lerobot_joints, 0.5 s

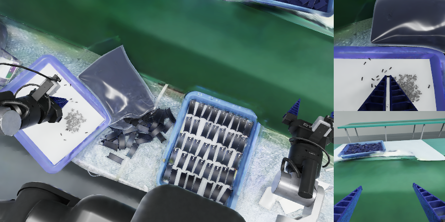R joints -8 -14 -2 -90 -12 15 -87, 543 -301 137, 97 -1 -24, -1 -100 -1, 103. L joints 28 62 5 -101 87 33 130, 286 442 67, 57 -22 -79, -36 -93 0, 8. Camera 135 22 1155, 22 9 -97, 38 -93 0
{"right_j1.pos": -8.4, "right_j2.pos": -14.0, "right_j3.pos": -2.0, "right_j4.pos": -90.2, "right_j5.pos": -12.1, "right_j6.pos": 15.4, "right_j7.pos": -86.9, "right_grip.pos": 100, "left_j1.pos": 27.9, "left_j2.pos": 61.8, "left_j3.pos": 5.2, "left_j4.pos": -100.7, "left_j5.pos": 86.6, "left_j6.pos": 32.7, "left_j7.pos": 130.4, "left_grip.pos": 8}

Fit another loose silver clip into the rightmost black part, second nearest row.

{"right_j1.pos": -8.4, "right_j2.pos": -14.0, "right_j3.pos": -2.0, "right_j4.pos": -90.2, "right_j5.pos": -12.1, "right_j6.pos": 15.4, "right_j7.pos": -86.9, "right_grip.pos": 100, "left_j1.pos": 22.1, "left_j2.pos": 70.9, "left_j3.pos": 5.1, "left_j4.pos": -120.6, "left_j5.pos": 74.2, "left_j6.pos": 40.9, "left_j7.pos": 110.9, "left_grip.pos": 4}
